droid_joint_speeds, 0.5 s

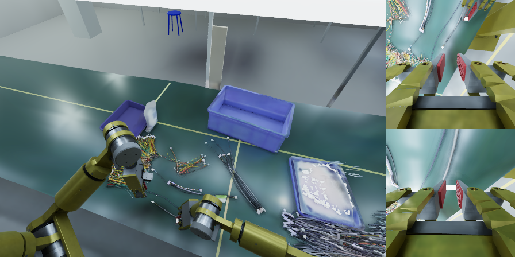R joints -89 111 -153 69 -7 -66 -31, 328 67 47, 14 35 -92, -98 -7 -18, 19. L joints -109 -100 140 -104 -11 123 28, 382 198 229, 0 0 -100, -99 -10 0, 24. Torso joints 402. Base. Camera 61 -1 928, 69 0 -73, 0 -100 -1

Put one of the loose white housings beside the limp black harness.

[-0.03, 0.02, -0.10, -0.04, -0.01, 0.08, 0.11, 0.84, 0.00, 0.00, 0.00, 0.00, 0.00, 0.00, 0.00, 0.69, 0.000, 0.000, 0.000, 0.000]
